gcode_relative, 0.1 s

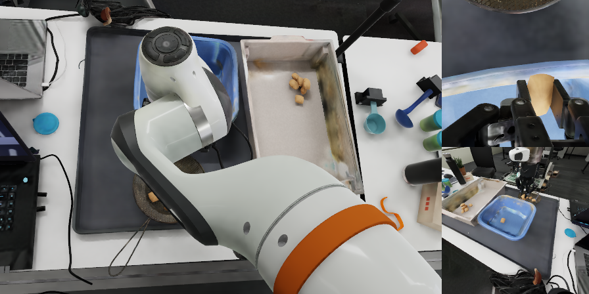R 535 202 154, 0 -2 -100, 17 98 -2, 22. Camera 299 200 855, 23 -16 -96, -3 -99 16

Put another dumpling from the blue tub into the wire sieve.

G91 G1 X-10.6 Y4.2 Z-9.2 A0.0 B0.0 C1.5 S21.1
